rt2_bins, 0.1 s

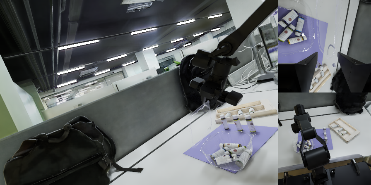R 380 47 204, 60 4 -80, 80 6 60, 44. Camera -24 583 398, 86 -51 -6, -49 -78 -38

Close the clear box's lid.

0 124 128 127 129 126 128 124
